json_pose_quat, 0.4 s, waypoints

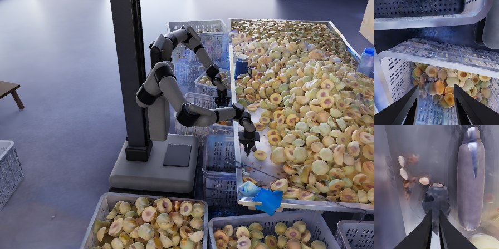R 507 -166 409, 1 1 -100, 100 3 1, 8. L 375 206 425, 10 0 -100, -100 0 -10, 41. Base. Camera 346 -1501 1461, -9 82 -56, 99 11 0
{"right": {"position": [0.507, -0.166, 0.409], "rotation": [0.001, 0.695, 0.719, 0.005], "gripper": 0.008}, "left": {"position": [0.375, 0.206, 0.425], "rotation": [0.033, -0.705, 0.707, -0.036], "gripper": 0.041}, "base": [0.000, 0.000, 0.000]}

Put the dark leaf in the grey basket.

{"right": {"position": [0.503, -0.168, 0.409], "rotation": [0.003, 0.695, 0.719, 0.005], "gripper": 0.009}, "left": {"rotation": [0.033, -0.705, 0.707, -0.037], "gripper": 0.043}, "base": [0.000, 0.000, -0.001]}
